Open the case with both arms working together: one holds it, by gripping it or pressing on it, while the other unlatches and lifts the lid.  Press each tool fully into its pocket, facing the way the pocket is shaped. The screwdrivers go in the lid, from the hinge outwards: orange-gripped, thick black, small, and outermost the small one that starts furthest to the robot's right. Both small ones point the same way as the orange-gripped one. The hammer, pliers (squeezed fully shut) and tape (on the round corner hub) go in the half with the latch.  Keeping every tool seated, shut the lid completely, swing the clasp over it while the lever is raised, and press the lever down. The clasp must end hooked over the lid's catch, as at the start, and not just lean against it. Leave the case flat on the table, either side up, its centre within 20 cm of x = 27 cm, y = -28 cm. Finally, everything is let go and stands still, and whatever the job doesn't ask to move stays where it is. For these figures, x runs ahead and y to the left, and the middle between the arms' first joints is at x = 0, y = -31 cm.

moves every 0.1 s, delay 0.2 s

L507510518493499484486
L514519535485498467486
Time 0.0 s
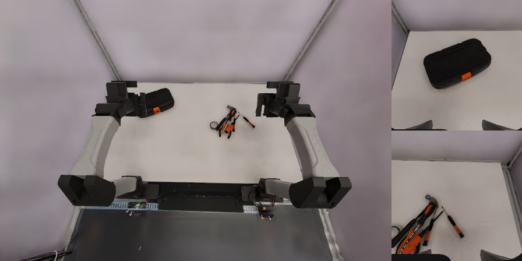C562 R585660365499568573600502500074 L429656360498570571600501502074

L516529550478497456483
L517541549472497452490
L519543541469497451480
L519537537469496451492
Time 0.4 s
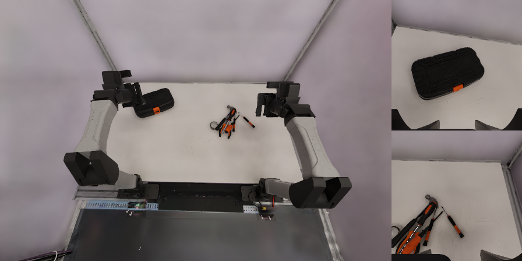C562 R585660365499568573600502500074 L429658375514573567597476507046

L516532535467494452479
L514531532465493452492
L504537545473494459481
L494542557482495467500
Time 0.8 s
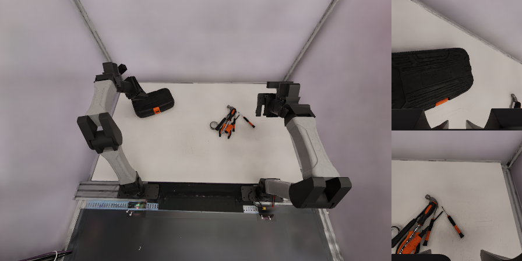C562 R585660365499568573600502500074 L430670395543574551578441520018

L493543544488496477500
L496543524491497484506
L502543495487498487500
L503542488488499490500
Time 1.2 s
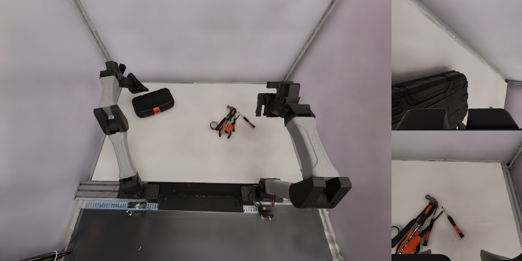C562 R585660365499568573600502500074 L427682415559565547560425529002

L501543488489499492500
L499532492492499495500
L496522497496498497500
L495524496495498498500
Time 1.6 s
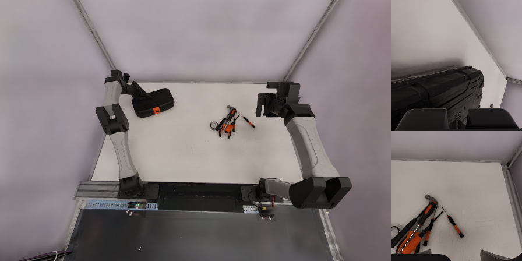C562 R585660365499568573600502500074 L428693412564565540554424537002

L493532492492497500500
L491536490490497502500
L490541489488497503505
L490547487486497504505
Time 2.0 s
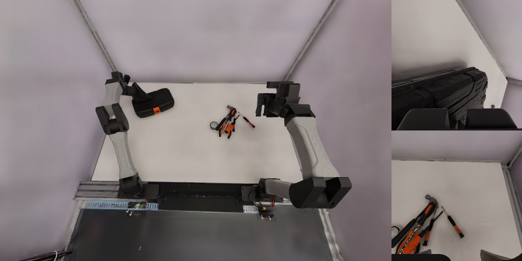C562 R585660365499568573600502500074 L428695413565565541553424536001

L490546487486497504505
L491546487486497504505
L491546487486497504505
L490546487486497504505
L490546487486497504505
L491546487486497504505
L491545487487497504505
L491545487486497504505
R491499503504496493500 L502544484486497502505
R483499505509491486500 L513542481485497500505
R472502503510487482500 L518542476485496500505
R467511498509485480500 L520541472484496501506
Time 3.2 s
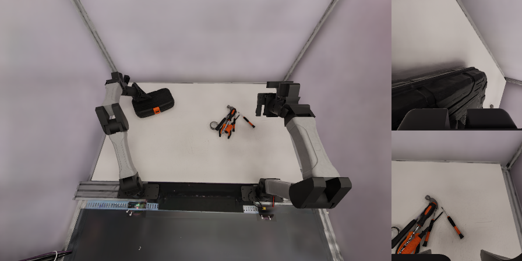C562 R583659365499566575600500502074 L428695412565563542552423537001

R469516498507486480500 L525541467484497502506
R471518498506487480500 L530541464484498502506
R471516498507487480500 L534540461483498503506
R470514498507486480500 L536539459483498503506
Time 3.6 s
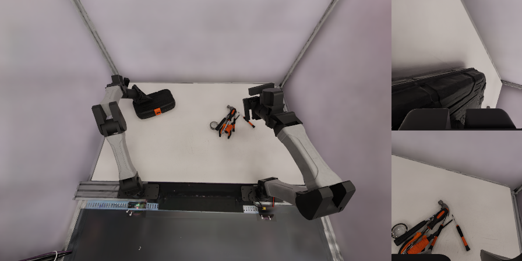C562 R570659365493558581596483520074 L431695409565562545548421539000

R470514497508486480500 L537539458483497503506
R470514497508486480500 L536539456483497503506
R469516497508486480500 L536538455483496503506
R469516497508486480500 L536538453483496503506
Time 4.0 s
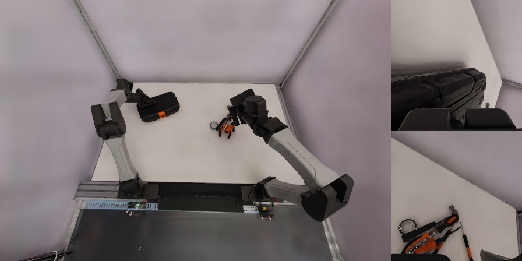C562 R556661364487553584587466535074 L439695402564562546547422541000

R468518497507486480500 L536537452482496503506
R467522498507486479500 L536537451482496503506
R466525497506485478500 L535537450482497503506
R467526497506485477500 L534537449482497503506
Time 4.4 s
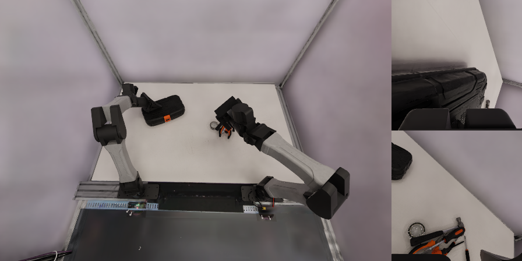C562 R543661362479546586574449545074 L447695394562563548546422543000

R467525496506485477500 L532537448482497503506
R467524496507485478500 L531537448482497503506
R467525495507485477500 L528537448481497503506
R467526495507485477500 L526537449481498503506
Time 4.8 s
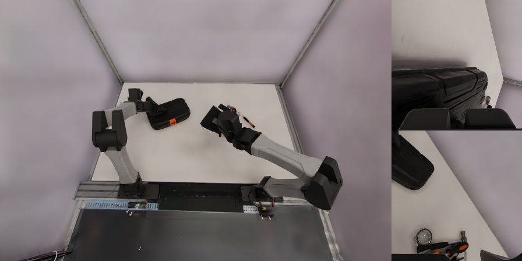C562 R530664361471544585555434552074 L456695387560563549545423544000

R467526495508485477500 L524537450481498503506
R468526495508485477500 L522537450481499503506
R468526494508485477500 L520538452482499504506
R468526494508484477500 L518538453482500504506
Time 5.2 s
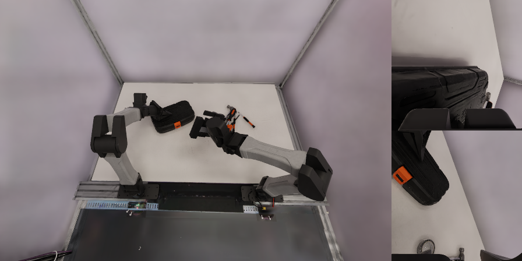C562 R517668359464542583533422554074 L463695381558563551544423545000

R467525494508484477500 L510536461483499505506
R466523494508483477500 L503535469484499505506
R463521494508482478500 L500535471484499505506
R460518494508482479500 L500535471484499504506
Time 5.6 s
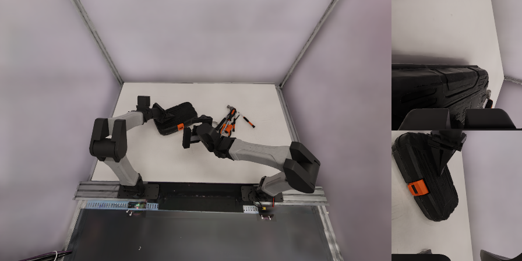C562 R506673357458543580509414551074 L467695377557564552544423546000

R457516494507482483500 L500535471484499504506
R456516493505483486500 L500535471484499504506
R468514493503488490500 L500535471484500505506
R480512494502492493500 L500535471484500505506
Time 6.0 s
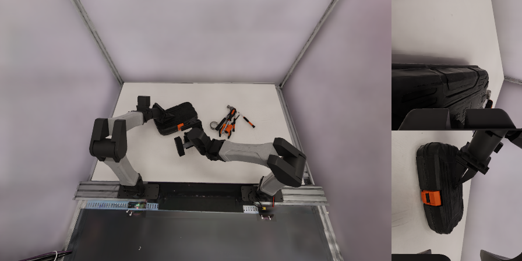C562 R495678356455545577486411544074 L467695377557564552544423546000

R490510495500495496500 L500535471484500505506
R493510496500496496500 L500535471484500505506
R493511496499496497500 L500535471484500505506
R493512496499496497500 L500535471484500505506
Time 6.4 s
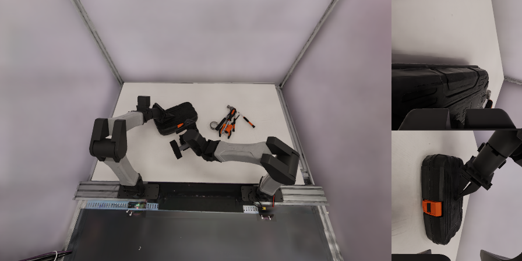C562 R490679355452545575479411540074 L467695377557564552544423546000

R494511496499497497500 L500535471484500505506
R496509496499498498500 L500535471484500505506
R498505498 L500535471484500505506
R500502499 L500535471484500505506
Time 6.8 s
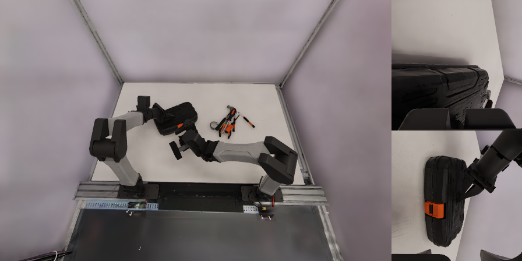C562 R489681355451546574476411540074 L467695377557564552544423546000

L500535471484500505506
R501502500 L500535471484500505506
R502502500 L500536471484500505506
R502502500 L500535471484500505506
R502502500 L500535471484500505506
R502502500 L500535471484500505506
R502502500 L500535471484500505506
R501502500 L500535471484500505506
R501502500 L500535471484500505506
R501502500 L500535471484500505506
R501502500 L500535471484500505506
R501502500 L500535471484500505506
R501502500 L500535471484500505506
R501502500 L500535471484500505506
R501502500 L500535471484500505506
R498508505500503500500 L500523480490500503506
R494513511500505500500 L500511489495500502506
R492514513500507500500 L500504494498500501506
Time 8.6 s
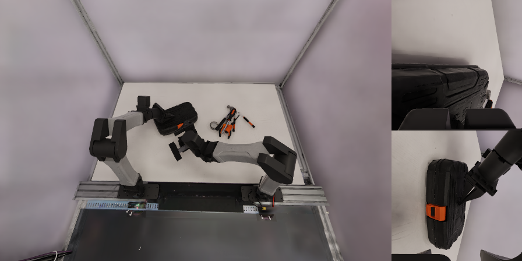C562 R488681354450547573476412540074 L467695377557564552544423546000

R487509518502508503500 L502497484499506501506
R482501523504509506500 L505491474499512501506
R484497523504508507500 L492489484499511501506
R488498521504507507500 L481488495498509499505
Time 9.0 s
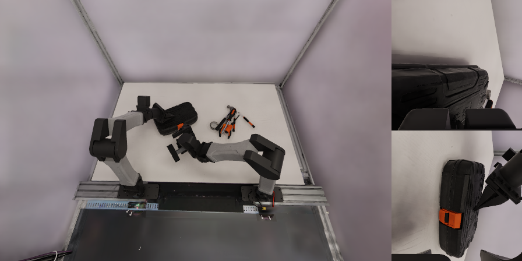C562 R485692356454551573472414543074 L467695377557564552545423545001

R493497518504506506500 L472485508499506498505
R495501520503506505500 L474495509498504497500
R496506522503506503500 L483513501494505497500
R498500519503506503500 L496525489491506497500
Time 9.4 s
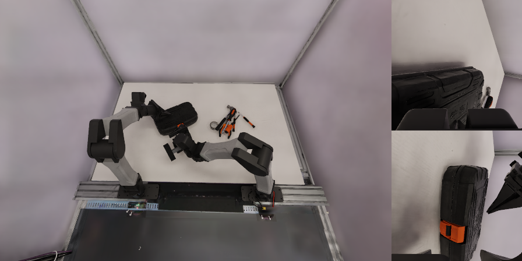C562 R481697359455550574474414543074 L460690379558563552549422540002

R499493514503505504500 L502527485490505497500
R498485511503504504500 L502523485491503498500
R498482510504504505500 L500523484490501499500
R498483510504504505500 L500522484490501499500
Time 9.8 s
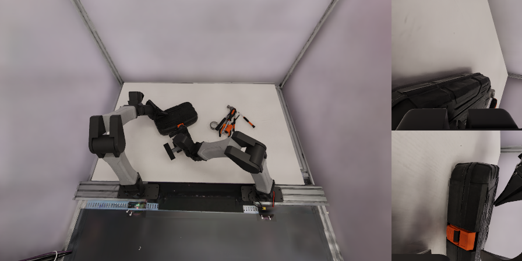C562 R481702361457551574473414544074 L457695380559565548550424541002

R499484510503504504500 L498526482489500500500
R500486509503504504500 L497530479487500501500
R501490507502503502500 L496533478486500502500
R502496503 L496535477485500502500
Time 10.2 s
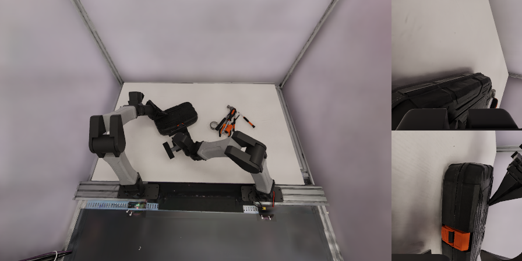C562 R480700363456549575476413543074 L457695380559565548550424541002

R501498500 L495537475484499503500
R500499499 L495539474483499503500
L495542472482499503500
L494544471481499504500
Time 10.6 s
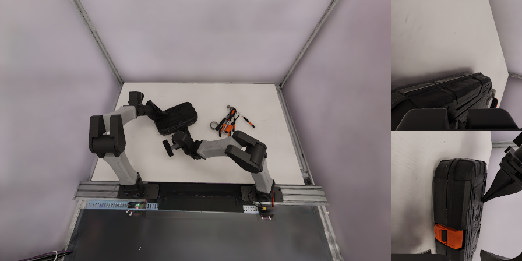C562 R480698364457547577478412542074 L457695380559565548550424541002

L494545470481499504500
L494545470481499504500
L494545470481499504500
L494545470481499504500
L494545470481499504500
L494545470481499504500
L494545470481499504500
L494545470481499504500
L494545470481499504500
L494545470481499504500
L494545470481499504500
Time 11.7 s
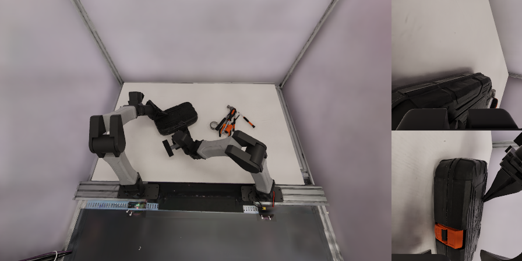C562 R480698364458548577478412542074 L457695380559565548550424541002

L494545470481499504500
R497504502 L494545470481499504500
R494509503500500501500 L494545470481499504500
R493514504 L494545470481499504500
R492522504 L494545470481499504500
R494525504 L494545470481499504500
R495523505 L494545470481499504500
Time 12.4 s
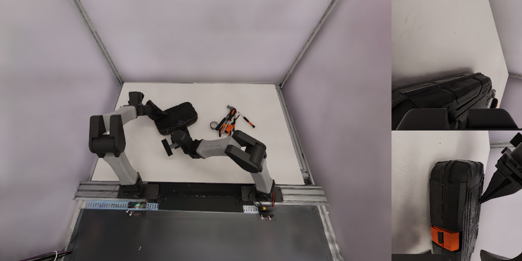C562 R479698365457547577479412542074 L457695380559565548550424541002

R494516507 L494545470481499504500
R492510510 L494545470481499504500
R491508513 L494545470481499504500
R491509514 L494545470481499504500
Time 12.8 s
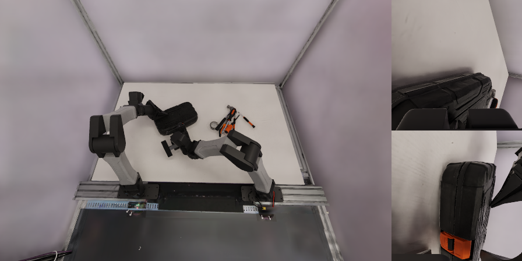C562 R478702366458549577477413543074 L457695380559565548550424541002

R492510513 L494545470481499504500
R492512511 L494545470481499504500
R493513509 L494545470481499504500
R493514508 L494545470481499504500
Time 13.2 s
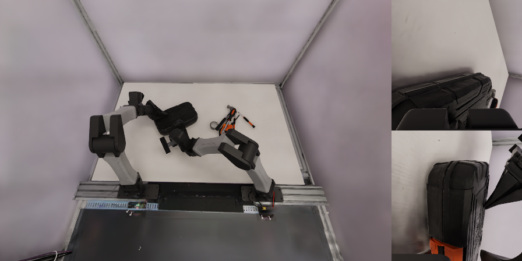C562 R476701370459546578480411542074 L457695380559565548550424541002

R493514509 L494545470481499504500
R492512511 L494545470481499504500
R493511510 L495545470481500504500
R494510509 L495545470481500504500
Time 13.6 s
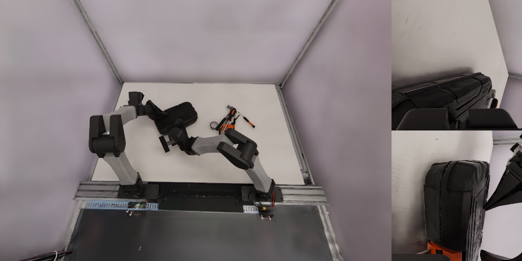C562 R475702371459547578480412543074 L456695380559565548550424541002

R495509508 L496545469481500504505
R495508508 L496545469481500504505
R495508508 L496545469481500504505
R496506507 L496545469480500504505
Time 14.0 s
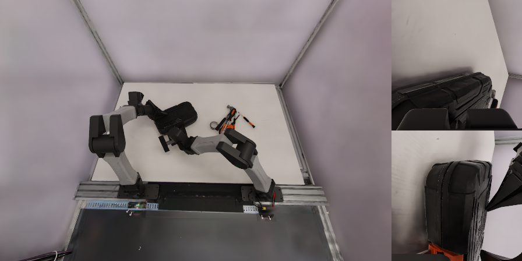C562 R475702372460548578479412543074 L456695381559565549550424541001

R497505504 L496545469480500504505
R496503500 L496545469480500504505
R496502498 L496545469480500504505
R497502498 L496545469480500504505
